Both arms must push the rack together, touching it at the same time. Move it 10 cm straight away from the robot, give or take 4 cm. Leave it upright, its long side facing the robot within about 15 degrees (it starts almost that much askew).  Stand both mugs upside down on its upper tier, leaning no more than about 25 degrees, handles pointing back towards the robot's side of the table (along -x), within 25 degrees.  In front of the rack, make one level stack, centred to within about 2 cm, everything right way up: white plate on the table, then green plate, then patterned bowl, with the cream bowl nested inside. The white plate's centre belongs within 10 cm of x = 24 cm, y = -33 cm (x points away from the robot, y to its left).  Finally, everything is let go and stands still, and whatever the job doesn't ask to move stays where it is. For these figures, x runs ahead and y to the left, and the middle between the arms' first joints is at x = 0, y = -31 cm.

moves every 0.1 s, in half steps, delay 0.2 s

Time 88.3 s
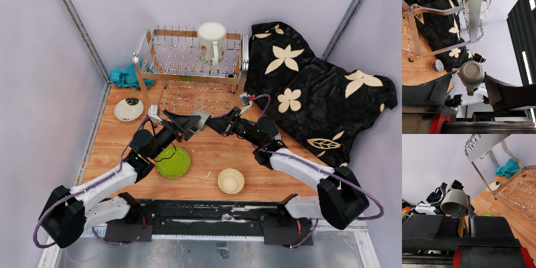C559 R501664363414482548525567570007 L496662362569486571505403475088

R499496498 L497478495506500495500
R499496498 L497480495506500495500
R499496498 L497480495505500496500
R499496498 L498484496
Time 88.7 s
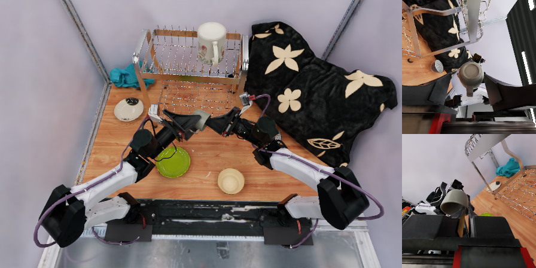C559 R501664363414482548525567570007 L496661362569484571504403474088

R499496498 L498488496
R499496498 L499492498
R500496500 L500496500
R500496500
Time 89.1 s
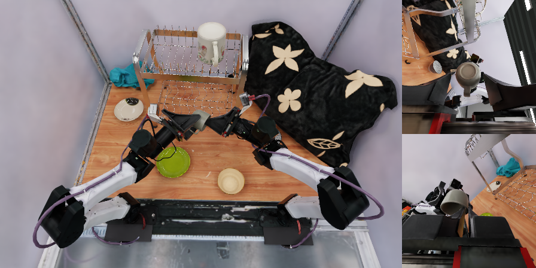C559 R501664363414482548524567570007 L496659362569482571503404473088

hold
R500496500
R500496500
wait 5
L500500500500500500460
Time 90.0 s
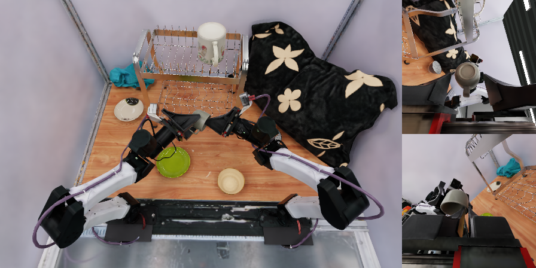C559 R501664363414481547524567570007 L496659362569482571503404473088

L500500500500500500460
L500500500500500500460
L500502500501500502460
L500502500501500502460
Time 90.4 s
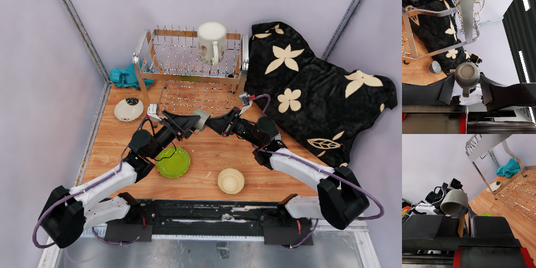C559 R501664363414481547524567570007 L496659361569482570503404473064

L500502500501500502460
R500498500498500501522
R500498500498500501522
R500498500500500500519
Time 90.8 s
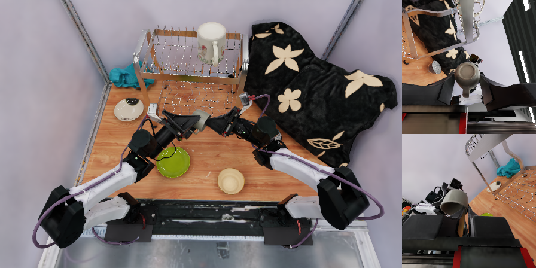C559 R501664363414481547524567570008 L496659361569482570503404473064

R498506501
R498510501
R498512501
R499510503
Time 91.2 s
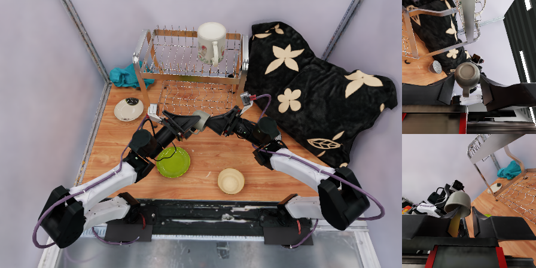C559 R501662363414479547523566571028 L496659362569483571504404473064

R515524489491496495500
R533536476488494492500
R568560480475504485500
R594584489464516479500
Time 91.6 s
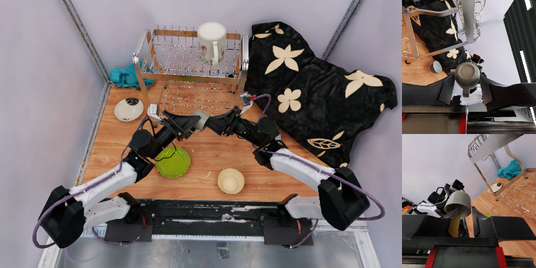C559 R501662361413480546522566571028 L496659361569483570504404473064

R607598526446534470500 L489508514501490522490
R604614553431548461500 L479518525500480544490
R604620562421554457500 L456486538511466566490
R612610561420560456500 L431454547521456578490
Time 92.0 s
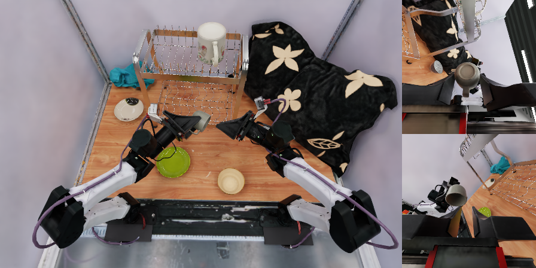C559 R517668362419494558536573558028 L496660362569487571510404472064

R627590536424560456500 L410422557530448590490
R637580511429560456500 L400414560532444598490
R641576477428558454516 L398426560529442606490
R645576451427556452516 L399440562523442611490
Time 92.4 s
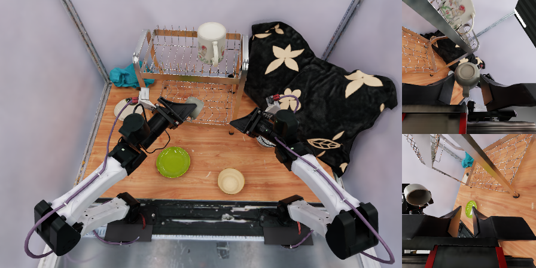C559 R532678370439529574559578518028 L487640368556492583546420461064

R646570421425552453512 L401462563515444614490
R648562401424550454500 L400470564511444614490
R641550391427548457500 L408474569510450608490
R631538384433544460500 L417472574509454601490
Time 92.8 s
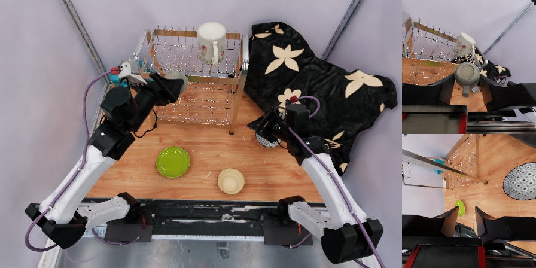C559 R552683365467560573572566478044 L475623376536497593584457467064

R605522412451534470500 L444474603507466576490
R580510439468526478500 L470480631505476553490
R548506465480514485500 L493502651498486529490
R529508478486508489500 L510518654496494515490
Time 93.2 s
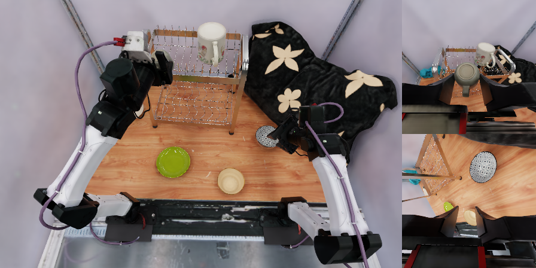C559 R568684354490578562572549451044 L468614391518500598598494482064

R517510485490504492500 L516516645496500506490
R515508489492504493500 L518504635
R515506493494502492500 L516494616505502497490
R515506493494502492500 L513500600507502497490
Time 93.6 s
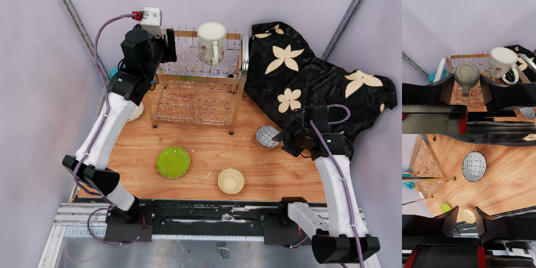C559 R569684352492580560572546448044 L469618416513505599599501487064

R513504494495502494500 L511522581
R509502496 L508530574
R505502497 L504542560497502499490
L502548552493502499490
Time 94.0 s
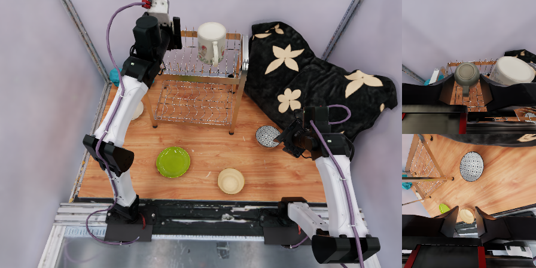C559 R571684351495581559573543447044 L471623431513505599599501487064

L501550530485502500490
L498556514477502502490
L495552504476500500490
L493548499476500500490
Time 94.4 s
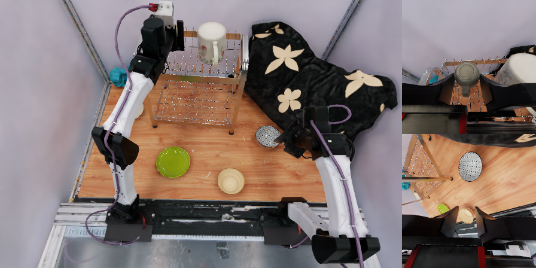C559 R571685350496581558573543446044 L472632437513512599599502487064

L494546501479500498490
L495544503481500498490
L495542504483500497490
L495538504488500497490
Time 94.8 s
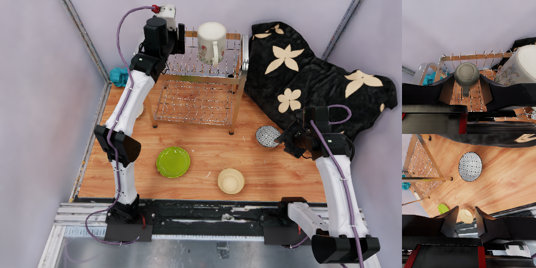C559 R571685350496581558573543446044 L472637437512520597599503487064

L495528503489500496490
L495520503494500496490
L495518503494498496490
L495516503494498496490
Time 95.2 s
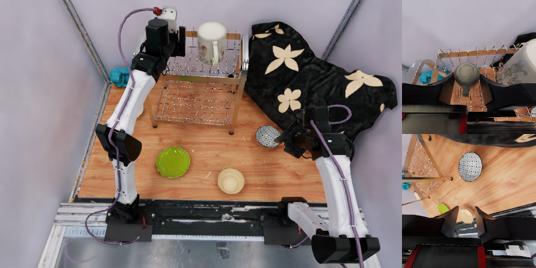C559 R571685350496581558573543446044 L472640437513523596599503486064

L495518503494498496490
L495516503494498496490
L495514503496498495490
L495514503
L499512503
L503510501
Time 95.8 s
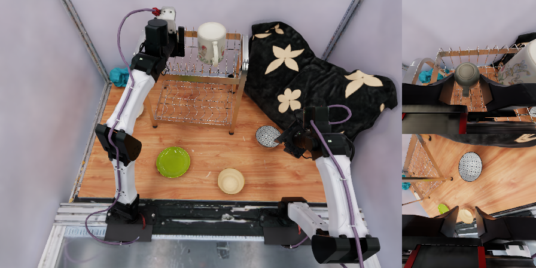C559 R571685350496581558573543446044 L471641438512525596599501488064

L504502500
hold
hold
hold
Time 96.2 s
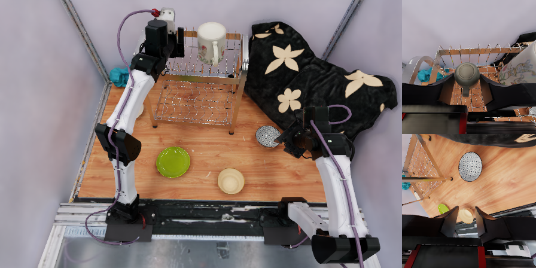C559 R571685350496581558573543446044 L471642438512526596599500488064

L502500499501502502519
L502500499501502502519
L502498499501502502518
hold
hold
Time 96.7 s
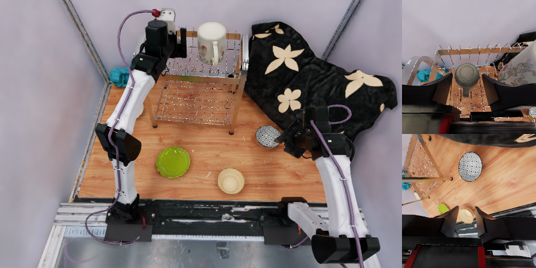C559 R571685350496581558573543446044 L471642438512525596599500487082

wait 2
L499468503513500499500
L499438507527500496500
L498420501533498496500
L495410494536498497500
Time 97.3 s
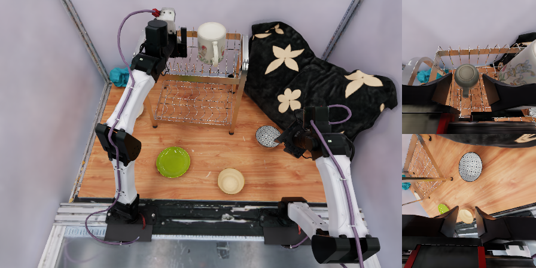C559 R571685351496581558573543446044 L472641439513523597599500487082

L487398458529498495500
L480388428522496496500
L474400382518496496500
L471418351514494496500
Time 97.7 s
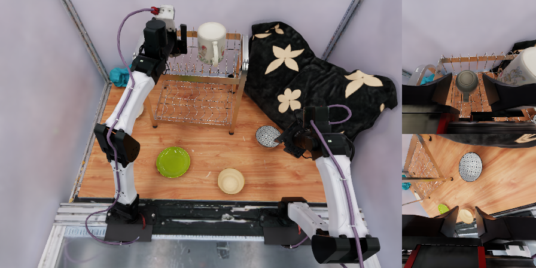C559 R571684351496581559573543446044 L471634438513513598599501486082

L469458327505494497500
L468470325505492497500
L462486332504488489500
L462498341502484481500
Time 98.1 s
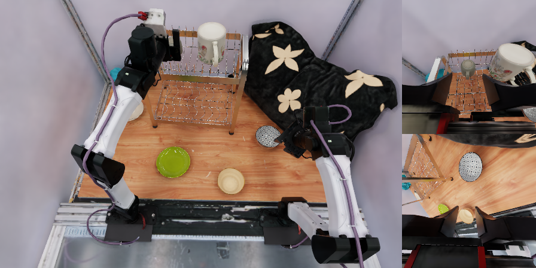C559 R571684351496581559573543446044 L467625412514509599599501486082

L451536375500476456460
L441574406496466434460
L430618449489458419463
L430638477486456412490
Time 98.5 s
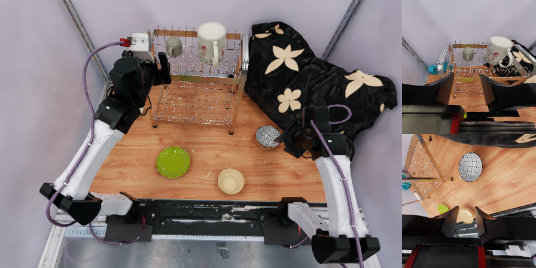C559 R571684351496581559573543446044 L461628388510506599599488491044

L428644498485454410494
L421644506487452409500
L422636512488454408500
L424632517493454409500
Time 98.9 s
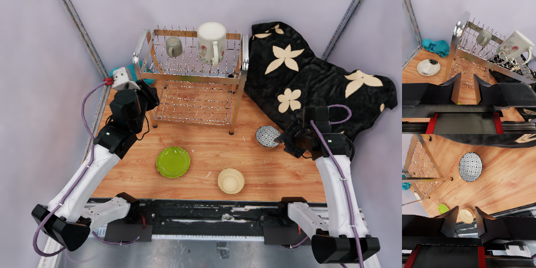C559 R571684351496581559573543446044 L450653384493517598587454514034

L427628527494456410500
L435628535494460410500
L435628545495460412500
L437632554495462412500
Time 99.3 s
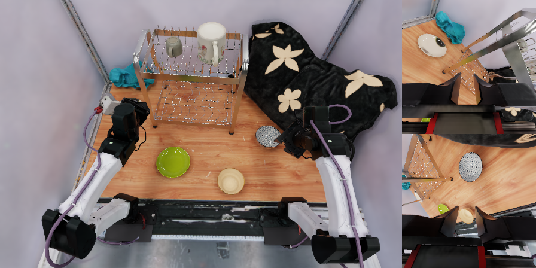C559 R571684351496581559573543446044 L436676386477530593557427537034

L437638558494462415500
L436638561493462417500
L436630556492462426500
L437622554493464433500
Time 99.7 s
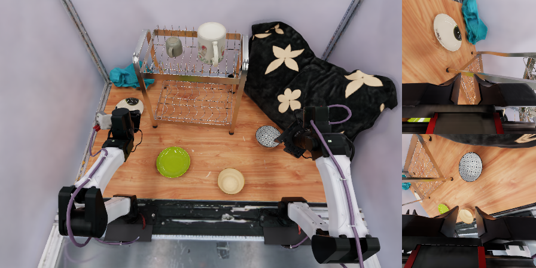C559 R571684351496581559573543446044 L424701393473549583516417554034

L449602537493470451500
L456582525491476467500
L475536518498486481500
L486504517502492490500
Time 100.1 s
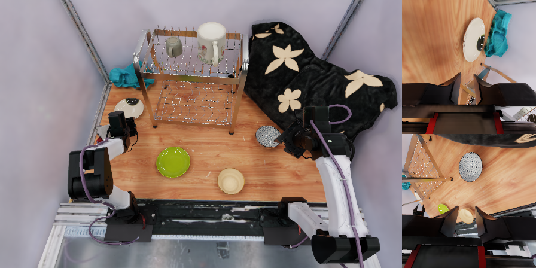C559 R571684351496581559573543446044 L415722397474564573485423562034

L491488518506494495500
L492486517505496497500
L491488513504496498500
L492492510
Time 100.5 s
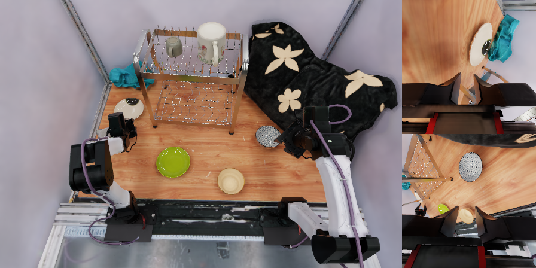C559 R571684351496581559573543446044 L414724398475564572481423561034

L493496508
L495502503
L497506499
L497504497
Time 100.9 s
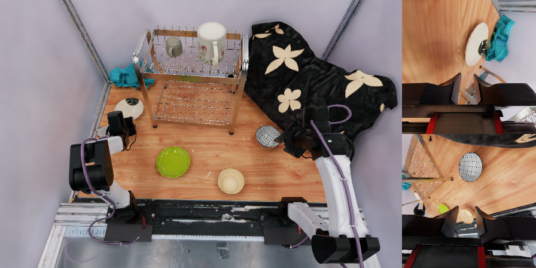C559 R571684351496581559573543446044 L414722400474563573480422560034

hold
L498504496
L499502498
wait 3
L496510515503500501500
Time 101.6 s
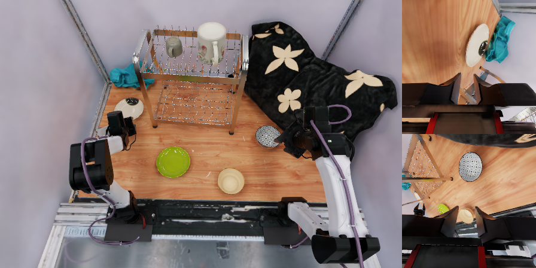C559 R571685351496581558573543446044 L413722400474563573479423560034

L490514531507500501500
L486530542505500502500
L484536547
L484524547505500502500
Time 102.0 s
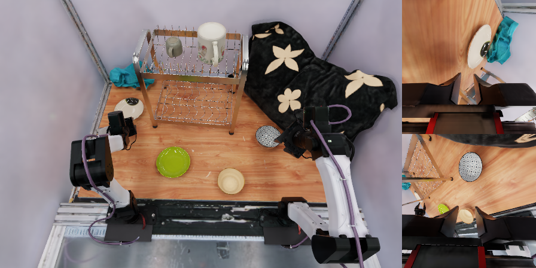C559 R571685351496581558573543446044 L412727401474565571479424562034

L485512544
L485494544507502501500
L487496539
L493494528
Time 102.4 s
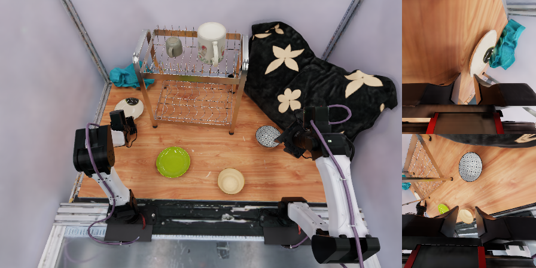C559 R571685351496581558573543446044 L410732408473565571478424561034

L500496513
L505500502
L504500500
L504502500
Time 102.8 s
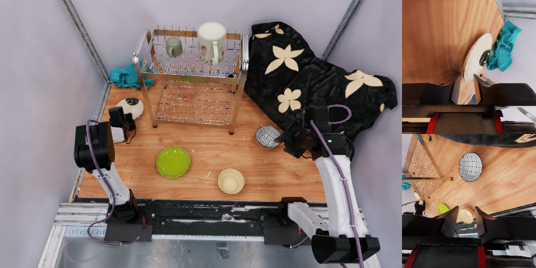C559 R571685351496581558573543446044 L408731411473564572477423560034

L504500500
L504500500
L504500500
hold
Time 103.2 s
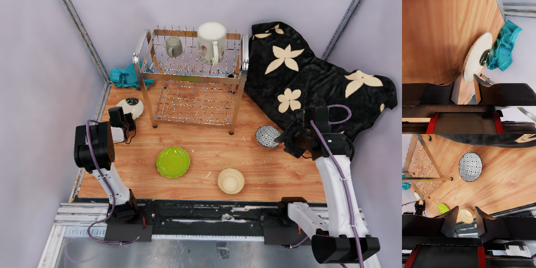C559 R571685351496581558573543446044 L409731411474564572478423560034

hold
hold
hold
L501506502
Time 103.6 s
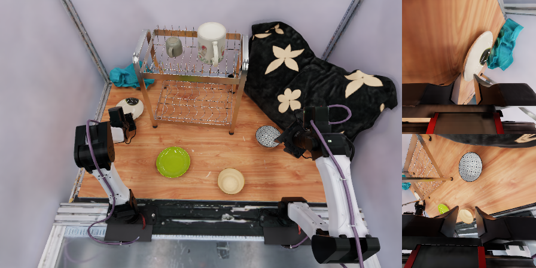C559 R571685351496581558573543446044 L409731411474564572479423561034

L499512503
L501514502503498501466
L500510500500498500466
L499504498502498499479
hold
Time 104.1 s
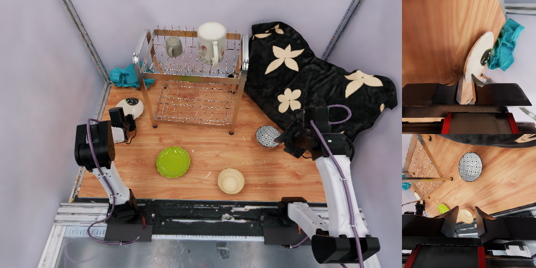C559 R571685351496581558573543446044 L409733411474564572479423561005

hold
hold
L505486491497502499496
L509474482490504498496
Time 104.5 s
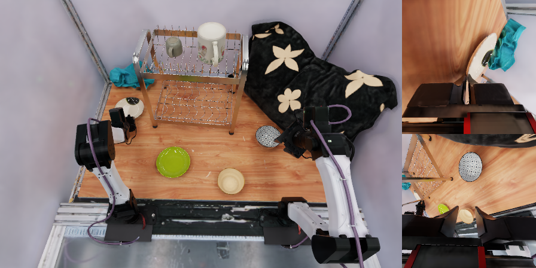C559 R571685351496581558573543446044 L409733411474564572479423561005

L514444449490514498496
L519416418493524499496
L516418373497530499496
L513428346504532498496
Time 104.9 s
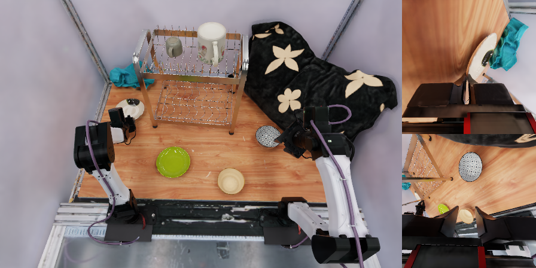C559 R571685351496581558573543446044 L410730405478569569480427566005

L526456327497528495496
L545480316488524492496
L573484330486518493496
L592482341484510494496
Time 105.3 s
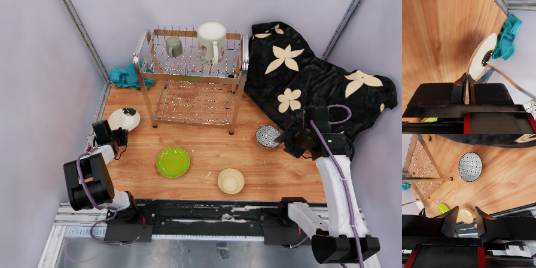C559 R571685351496581558573543446044 L410722379484569570484428567005

L607476369488510499496
L616476389490508502496
L631476415496522500496
L632474432499532498496
